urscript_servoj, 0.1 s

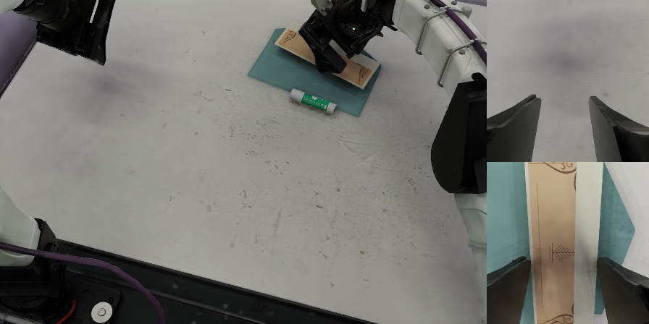R joints 27 151 143 -50 -19 -42, 533 -3 48, 31 52 -80, 93 -33 16, 63. L joints 15 93 69 -35 11 18, 372 382 105, 53 -6 -84, -12 -99 -1, 46. Camera -120 -10 702, 50 13 -86, 26 -97 0
servoj([0.4651, 2.6415, 2.5012, -0.8797, -0.3262, -0.7258]) # right
rq_move(77) # right
servoj([0.2611, 1.6294, 1.1963, -0.6137, 0.2001, 0.3183]) # left
rq_move(126) # left

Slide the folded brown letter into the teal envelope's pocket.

servoj([0.4589, 2.6139, 2.5169, -0.8823, -0.3421, -0.7305]) # right
rq_move(95) # right
rq_move(127) # left
